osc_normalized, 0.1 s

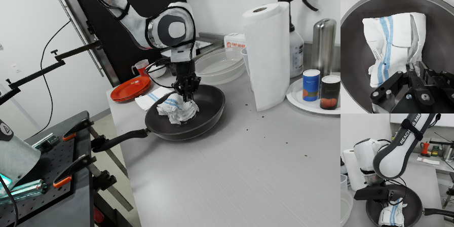R 568 105 45, -26 -6 -96, 95 17 -26, 14. Camera 347 -533 429, 17 84 -52, 86 -38 -34

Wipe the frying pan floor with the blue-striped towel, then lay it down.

[0.001, 0.000, -0.002, 0.000, 0.000, 0.000, 0.99]
